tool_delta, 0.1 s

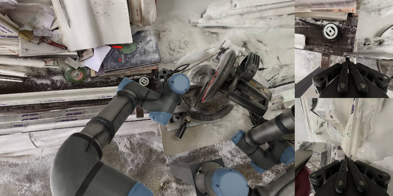R 600 1063 252, -22 50 84, 29 85 -43, 0. L 115 994 285, -12 99 11, 96 9 26, 1. Camera 1023, 5 96 27, 100 -5 0

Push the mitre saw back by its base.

R501501505500500500500 L504509501500500500499
